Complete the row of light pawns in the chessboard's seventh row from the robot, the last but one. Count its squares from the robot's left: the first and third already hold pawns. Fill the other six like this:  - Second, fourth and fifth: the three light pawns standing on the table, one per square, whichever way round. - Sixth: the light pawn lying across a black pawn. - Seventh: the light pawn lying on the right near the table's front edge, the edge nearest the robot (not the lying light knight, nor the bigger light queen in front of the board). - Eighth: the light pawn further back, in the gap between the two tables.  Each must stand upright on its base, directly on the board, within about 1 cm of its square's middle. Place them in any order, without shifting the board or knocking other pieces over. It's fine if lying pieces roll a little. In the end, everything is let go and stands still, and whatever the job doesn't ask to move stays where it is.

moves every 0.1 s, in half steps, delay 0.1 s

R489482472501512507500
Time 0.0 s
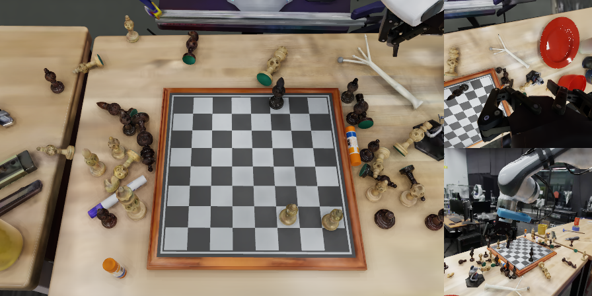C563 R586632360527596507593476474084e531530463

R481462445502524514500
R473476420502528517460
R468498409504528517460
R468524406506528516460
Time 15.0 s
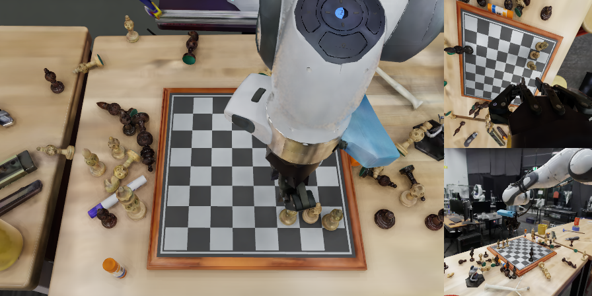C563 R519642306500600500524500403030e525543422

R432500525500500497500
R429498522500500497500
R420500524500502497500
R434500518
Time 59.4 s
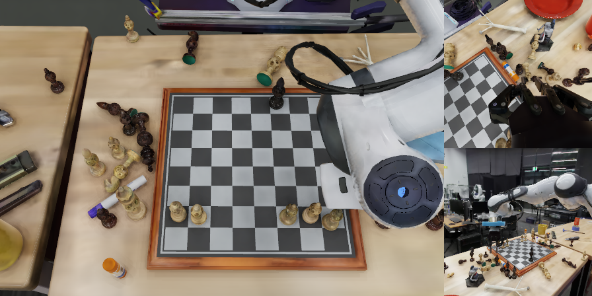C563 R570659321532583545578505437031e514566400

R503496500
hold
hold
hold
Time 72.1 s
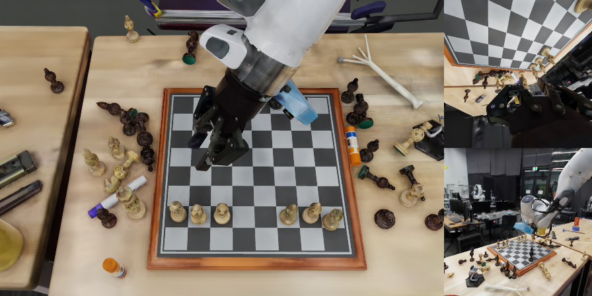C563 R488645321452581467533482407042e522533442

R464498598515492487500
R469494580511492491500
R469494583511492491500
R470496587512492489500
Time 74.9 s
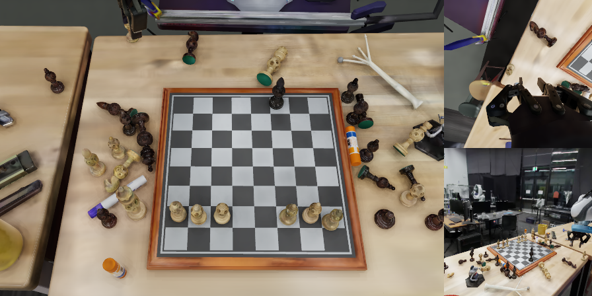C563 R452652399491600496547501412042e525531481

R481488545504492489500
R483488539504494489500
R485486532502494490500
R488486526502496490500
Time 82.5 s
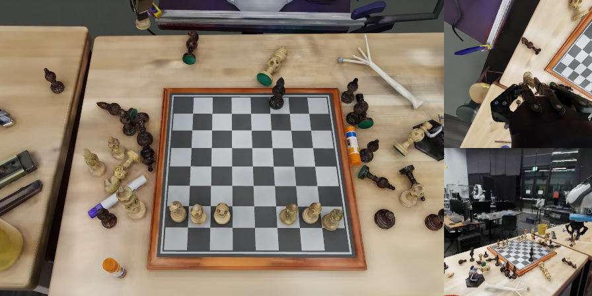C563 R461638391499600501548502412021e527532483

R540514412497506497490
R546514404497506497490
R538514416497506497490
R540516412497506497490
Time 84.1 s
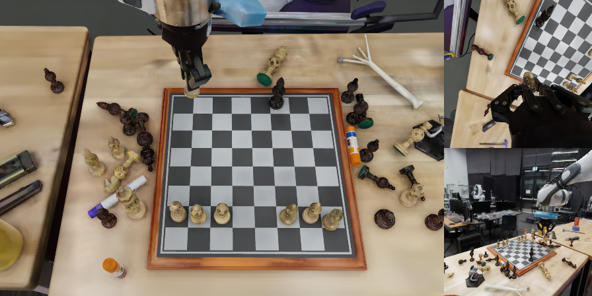C563 R487639351498600500541501409021e523530457

R547520411499506496490
R553520403499506496490
R544518417499506496490
R547520414500506494490
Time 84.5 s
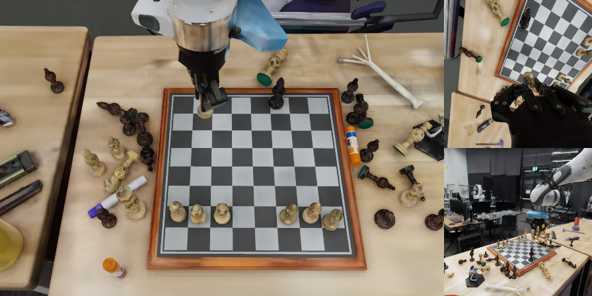C563 R494640340497600500539501408021e522532450

R549520413500506494490
R555520407500508494490
R548520421503506495490
R549522420503506495490
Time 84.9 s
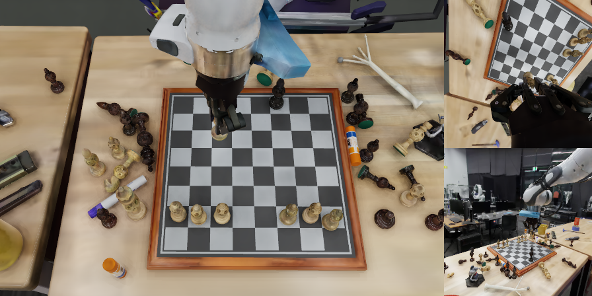C563 R500640329497600499537500407021e522534442

R550522417503506495490
R556520409503506495490
R548520421503506495490
R549526420503506495490
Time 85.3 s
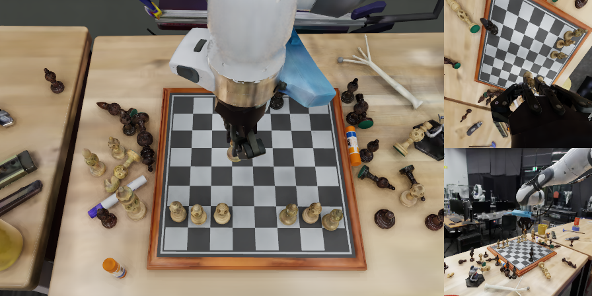C563 R507640319498600499535500406021e522537433

R550530417503506495490
R554534410502506496490
R546534422502506496490
R539554435502504496490
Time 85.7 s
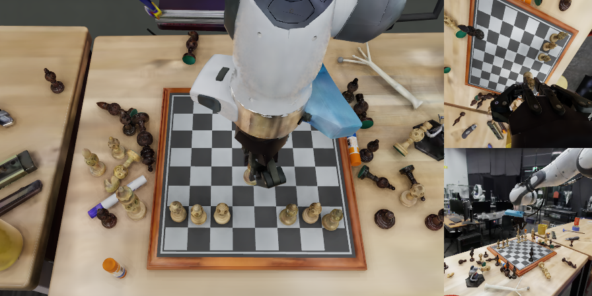C563 R514641309498600499533499406021e523541425

R528568449505504496490
R523576459
R520574462
R518566466
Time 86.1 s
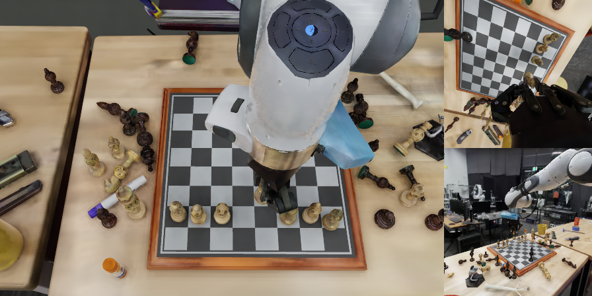C563 R517649305499600501532501405021e523545419

R515558471
R512550477
R510544481
R508542482
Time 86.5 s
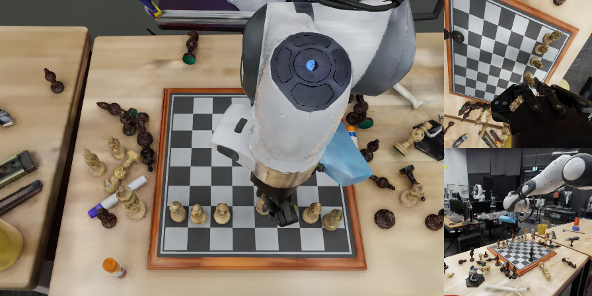C563 R518654303499600501532502405021e523548415

R508540485
R508540485
R508542488
R508536488
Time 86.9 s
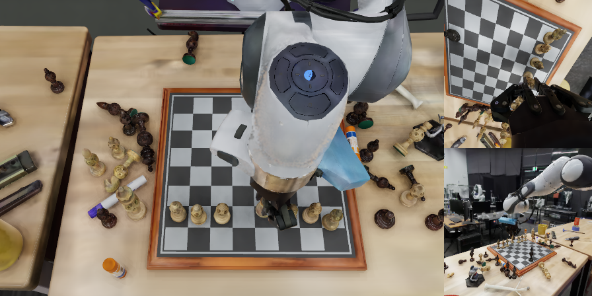C563 R518656302499600501531502405021e523549414

R508532488
R509526489
R508524491
R508522491
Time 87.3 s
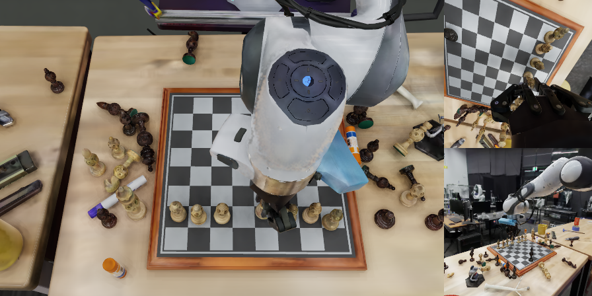C563 R518657302499600501532502405021e523549413

R508522491
R508522491
R506516495
R502508496
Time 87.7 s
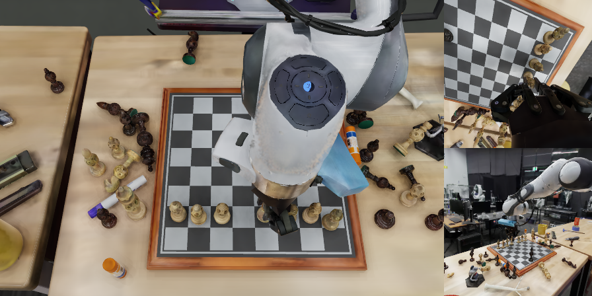C563 R519660301500600501531501405021e523550413

hold
hold
hold
hold
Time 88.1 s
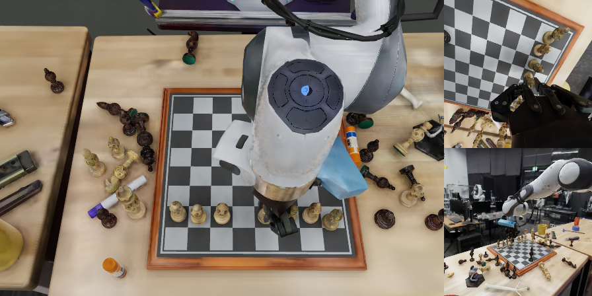C563 R519660301500600500531500405021e524550412

hold
hold
hold
hold
R500500503500500500514
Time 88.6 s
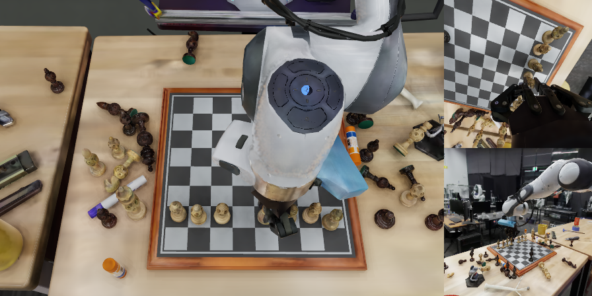C563 R519660301500600500531500405021e524550412

R500500503500500500510
R500500503500500500510
hold
hold
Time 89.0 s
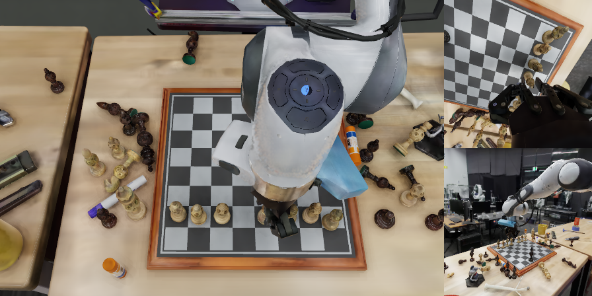C563 R519660301500600500531500405031e524550412

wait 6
R501492502
R501484502
R500436503500498500500
R498388501500496500500
R470364518500492500507
R442358534500490500507
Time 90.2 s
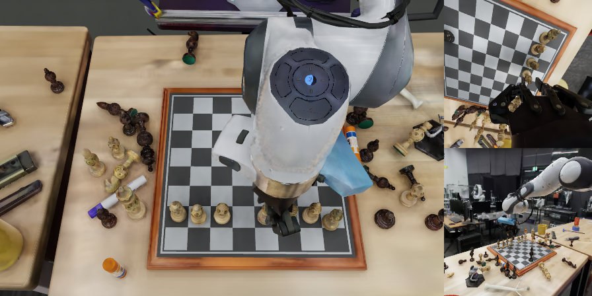C563 R518651300500600499532499405032e523548415

R420404548502490499505
R408452556504490499500
R408490559504490499500
R433508551504492499500
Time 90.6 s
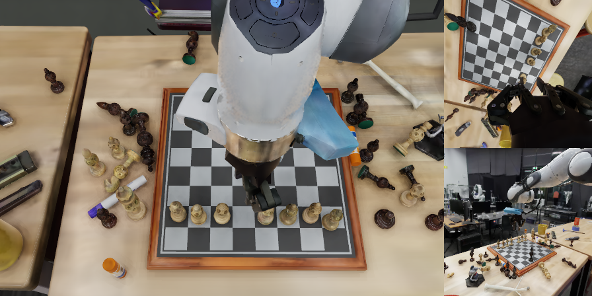C563 R505639305499600499536499407037e522543421

R437514550502492499500
R436512548500492500500
R427512550499492498500
R440506544499494498500
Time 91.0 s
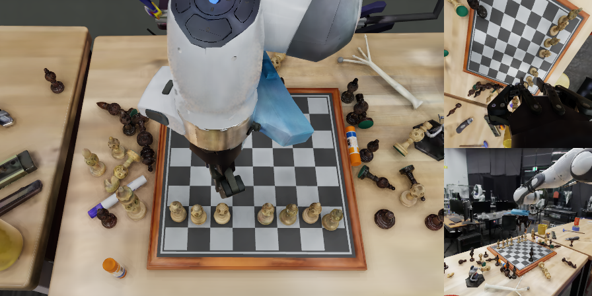C563 R495642311499600501538501408037e519542423

R437506544499492498500
R433506545497492500500
R424510547497492500500
R438508541497492500500
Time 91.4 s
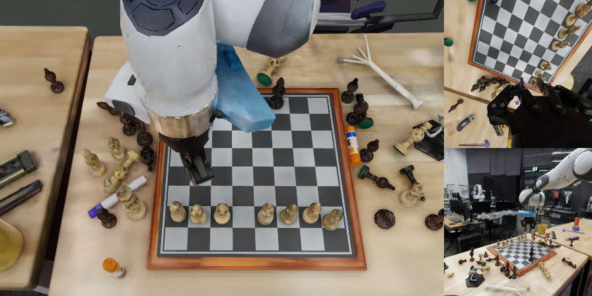C563 R484644316500600501541501409037e517541425

R436508542497492500500
R435508544497492500500
R427510547497492500500
R441506538497492500500
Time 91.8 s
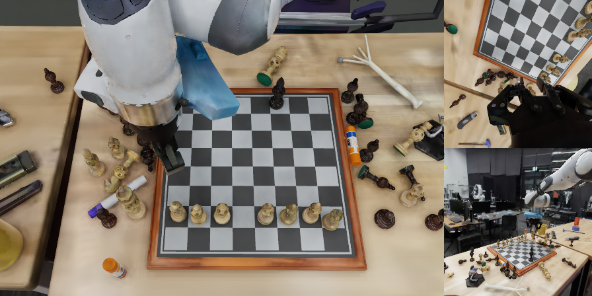C563 R474647321499600501543501410037e514541427

R438508541499492498500
R435508541499492498500
R429510543497492500500
R438508535497492500500
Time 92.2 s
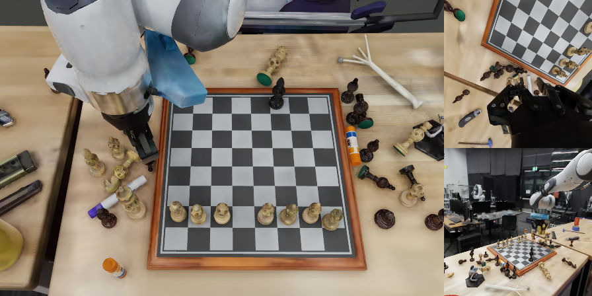C563 R463649327500600501546501411037e512541428

R445508532497492500500
R456506525497494500500
R460506521497494500500
R465506517
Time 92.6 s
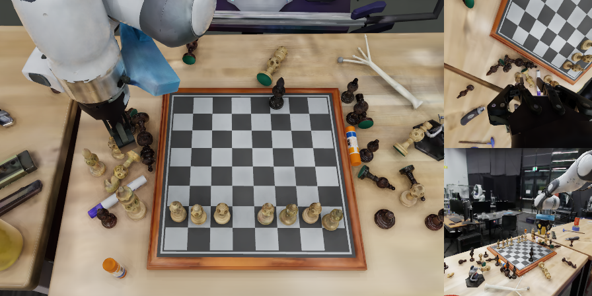C563 R455650332500600501548501412037e510541429

R469506516
R474506512498494501500
R477506510
R478506508
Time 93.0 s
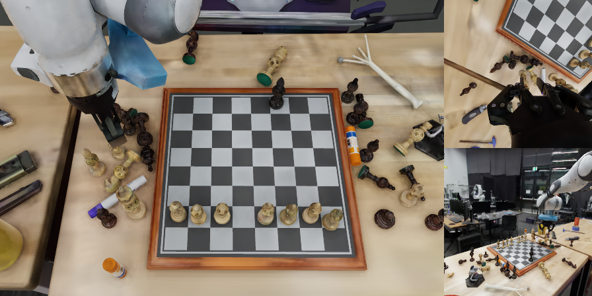C563 R451651334500600501549500413037e509541429

R478506508
R477508507
R481506506
R486506502
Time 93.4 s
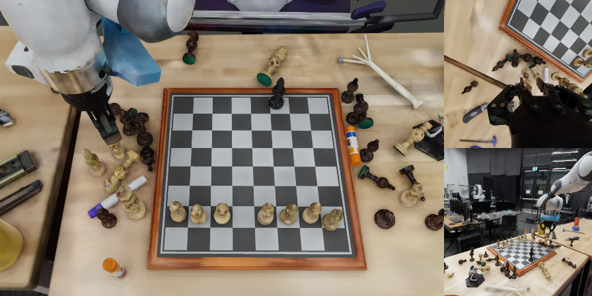C563 R449651335500600501550501413037e509541429

R492504499
R493504498
R495504497
R495504497
R496504498
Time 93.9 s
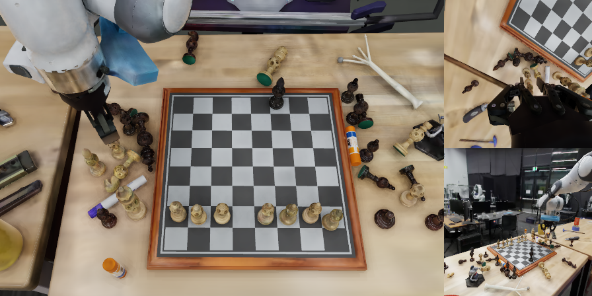C563 R448651335500600500550501413037e508541429

hold
hold
hold
hold
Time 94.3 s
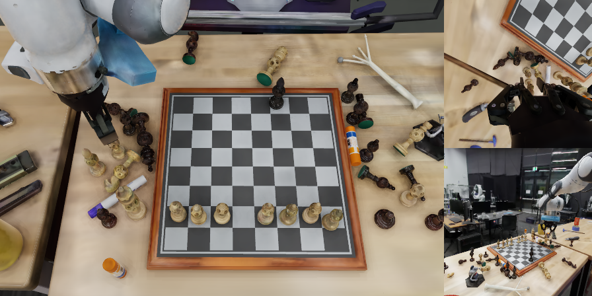C563 R448652335500600500550500414037e508541429

hold
hold
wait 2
R500528500
R500558497
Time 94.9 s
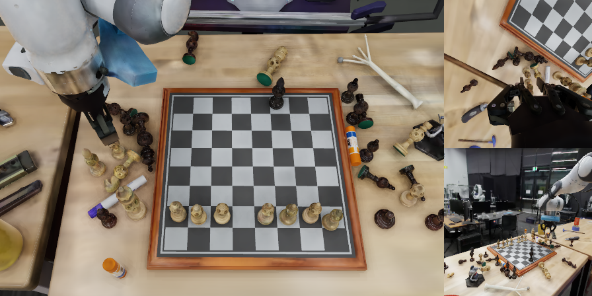C563 R448652335500600500551500414037e508541428

R502556499
R502562499
R500558497
R500542497
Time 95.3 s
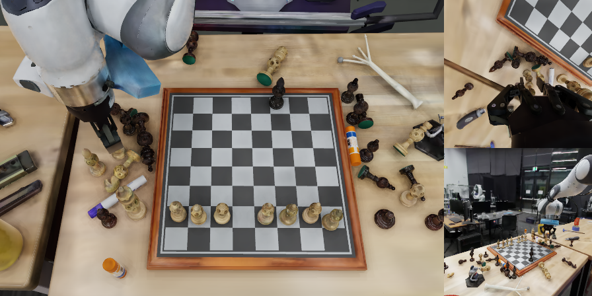C563 R448661335499600500550500414037e507543426

R502530499
R500516500
R500506500
hold
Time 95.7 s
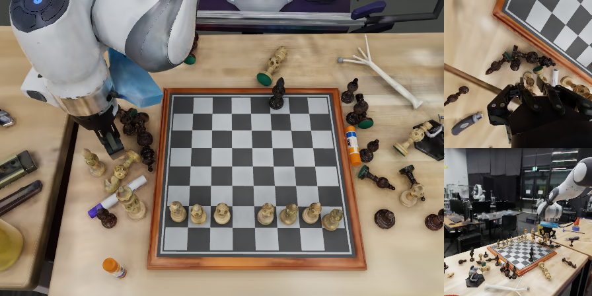C563 R448665335499600500550501414037e506545424

hold
R503502500
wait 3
R500502500500500500462
R500500500500500500462
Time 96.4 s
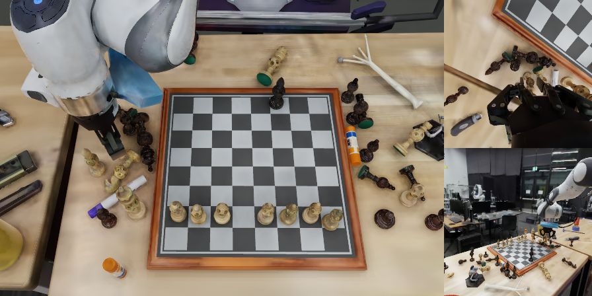C563 R448665335500600500550500414035e506545424

R500500500500500500465
R500500500500500500475
R500500500500500500479
R500500500500500500479
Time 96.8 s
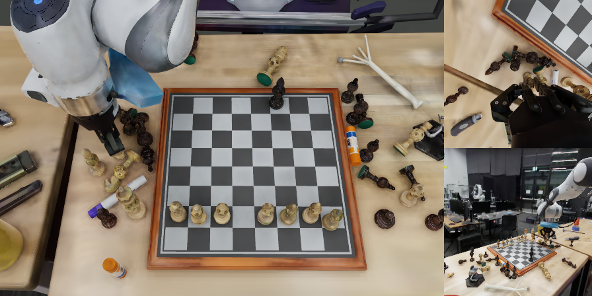C563 R448665335500600500550500414021e506544425

R500500500500500500479
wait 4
R500492500
R500482500
R500436500
R500388500
R500346503
R501324507
R499366514
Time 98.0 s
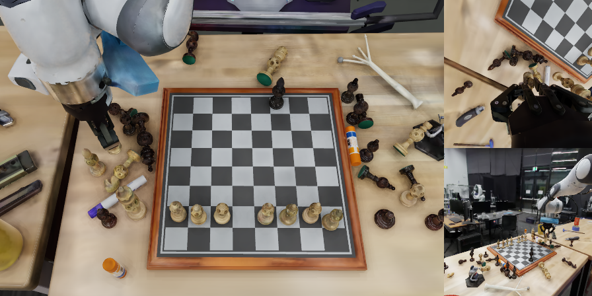C563 R448649333501600498551498414021e508541428

R496420517
R493468517507500502490
R492494515510500502490
R491500514508500503490
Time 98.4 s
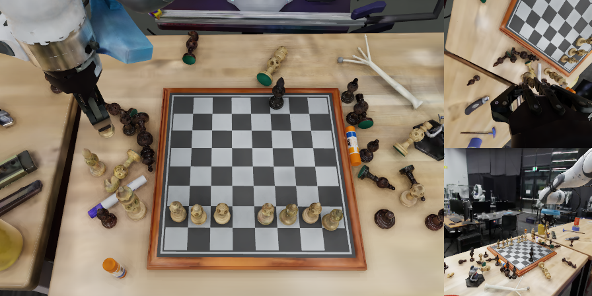C563 R449640333501600497551497414021e510539433

R491500511508500503490
R491498508505502503490
R494496502
R497496497
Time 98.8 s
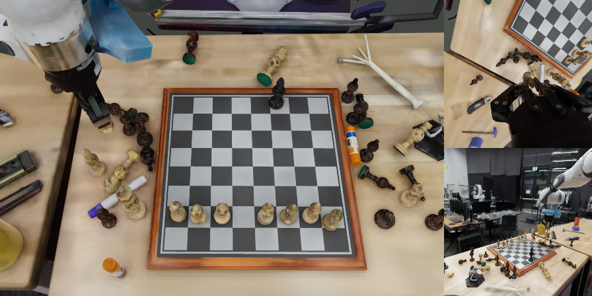C563 R448640335500600500552500414021e510539433

R500498494
R502500496
hold
hold
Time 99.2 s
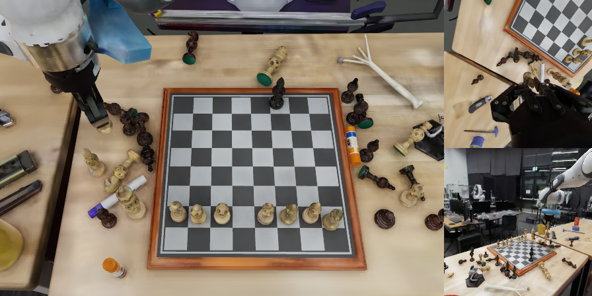C563 R448639335500600500551500414021e510539433

hold
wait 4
R534474481500502500490
R568448462500506500490
R597424447500508500490
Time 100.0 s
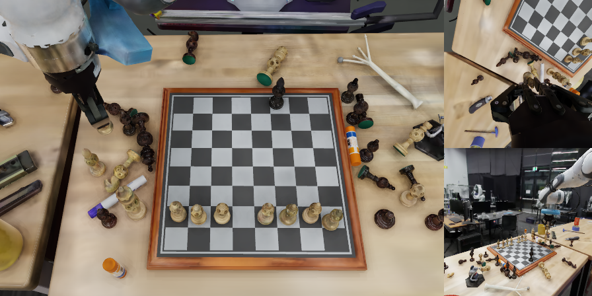C563 R450638333500600500549500413021e511539432

R613410441500510500490
R607420449500510500490
R595434457499510498490
R582448463499508498490
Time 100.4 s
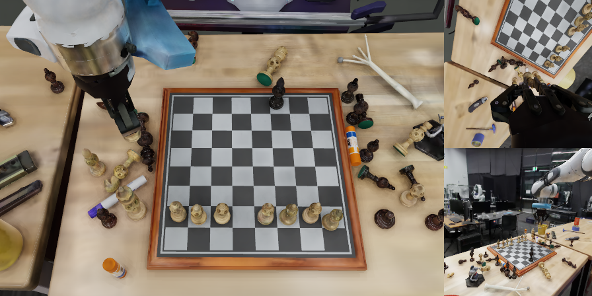C563 R467626323500600500545500411021e514538432

R553468478500506500490
R556484475500506500490
R564496470500506500490
R578504461502508499490
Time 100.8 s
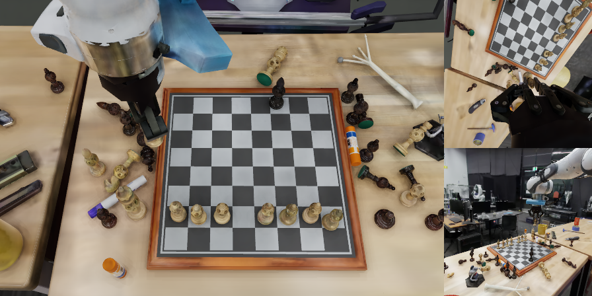C563 R476622319500600500542500409021e516538431

R584520456502508499490
R580536454502508499490
R574548454500506500490
R548538464
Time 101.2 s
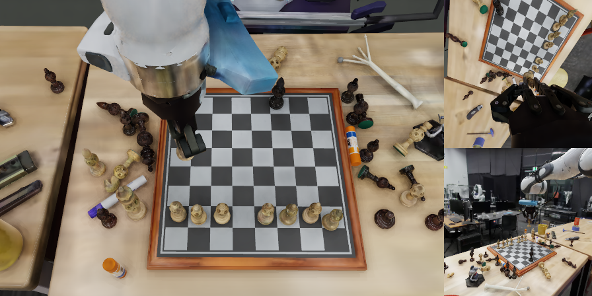C563 R489626314500600501538501408021e518539429

R547542462498504501490
R550546459497506500490
R558554454497508500490
R547544462497506500490
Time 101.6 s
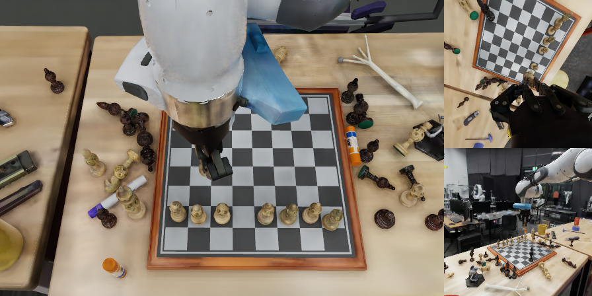C563 R496632309500600502536501407021e519542424

R547550462497506500490
R548554461496506501490
R553562457496506501490
R542550466
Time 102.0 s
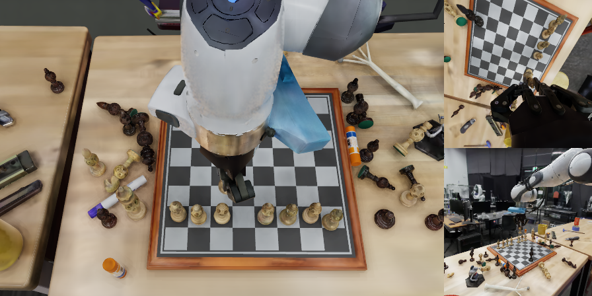C563 R504640305500600502533502406021e521544420

R532558472
R518560479
R513562481496502498490
R511558485
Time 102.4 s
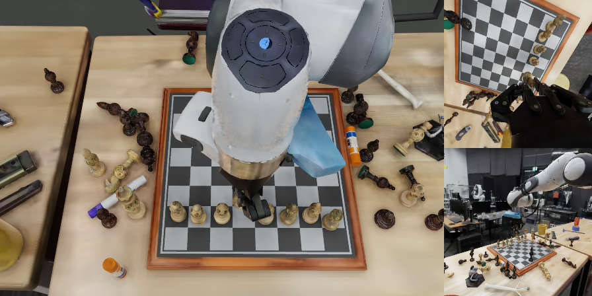C563 R507648302499600502532502405021e522547416

R512552489
R512542492
R512534495
R509528498
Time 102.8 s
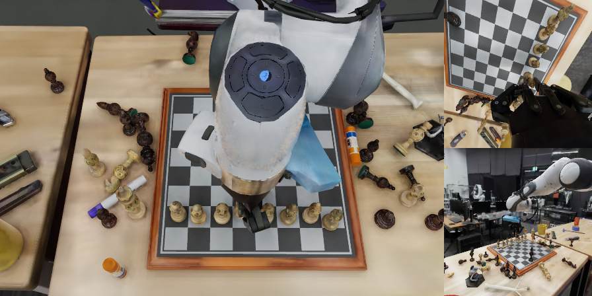C563 R508655301499600502532502405021e522550413

R507526499
R508522501
R507524502
R507524502
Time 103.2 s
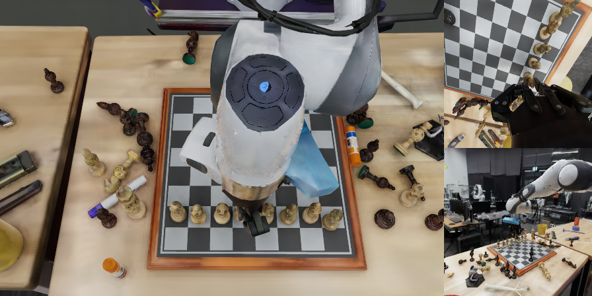C563 R508658301499600502532502405021e522551412

R507518502
R508514501
R508508501
R508506501
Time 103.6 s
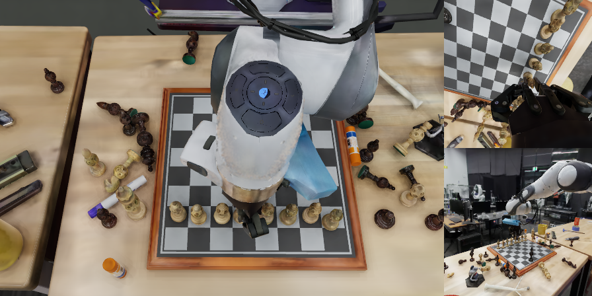C563 R508660301499600502532502405021e522551411

R508506501
R508506501
R508504503
R504502505
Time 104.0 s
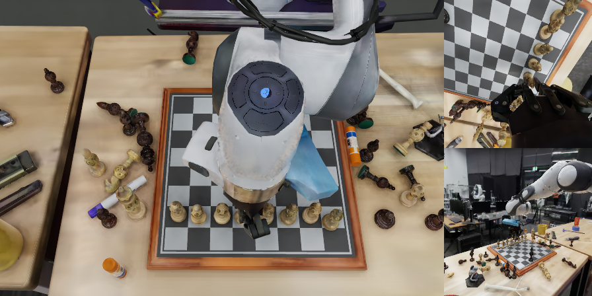C563 R509660300499600500532501405021e522551411

R502500506
R501500507
R501500507
R501500507
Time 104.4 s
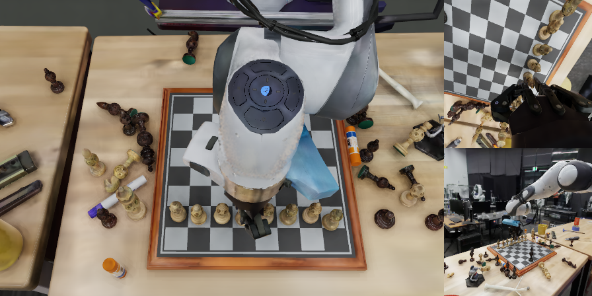C563 R509660300499600499531500405021e521551412

R501500507
R501500504
hold
hold
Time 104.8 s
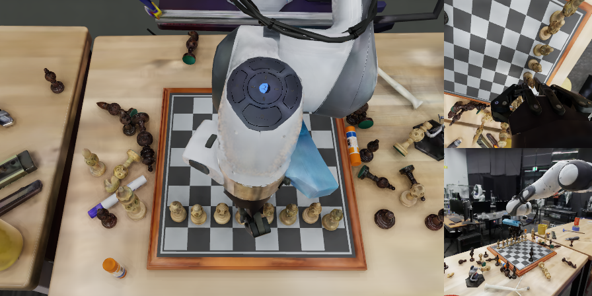C563 R509660301500600499531500405021e521550412

hold
R501500502502500499514
R501500502502500499510
R501500502502500499510
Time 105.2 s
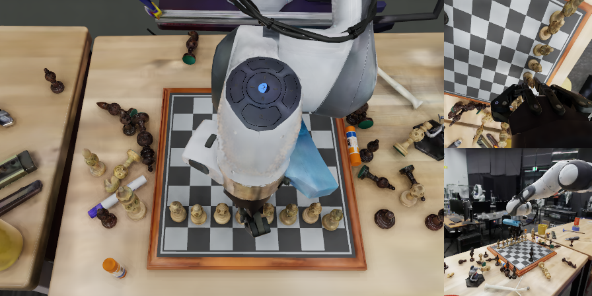C563 R509660301500600500531500405027e521550412

hold
R499494496
R499494496
R499494496
R499494496
R499494496
R499496496
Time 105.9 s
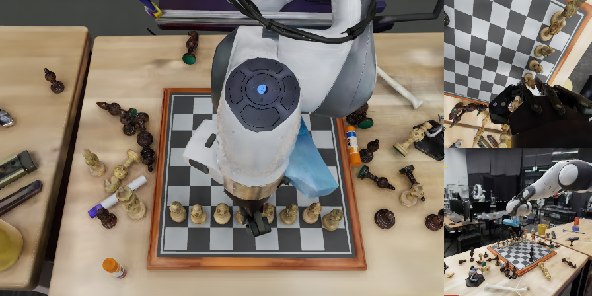C563 R509660301500600500531500405030e521550412

hold
R499492498
R499486498
R498440501
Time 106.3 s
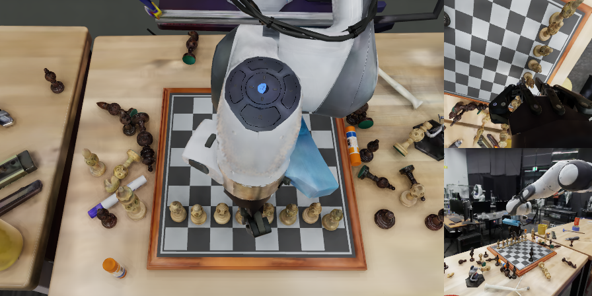C563 R509659301500600500531500405030e521550413

R498396501
R498358501498500501540
R498336501498500501540
R498382504498500501540
